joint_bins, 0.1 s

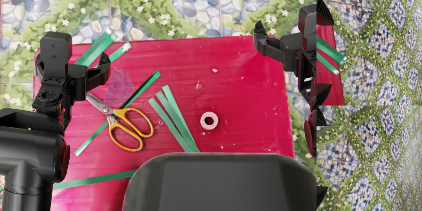R joints 10 -9 1 -125 -3 54 8, 483 -227 224, 82 12 -56, 17 -99 4, 94. L joints 12 11 -5 -126 9 59 0, 444 188 181, 74 -15 -66, -19 -98 1, 94. Camera 95 42 1142, 23 -1 -97, -5 -100 0

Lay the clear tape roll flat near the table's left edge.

128 128 128 128 128 128 128 255 127 126 122 128 128 134 133 255
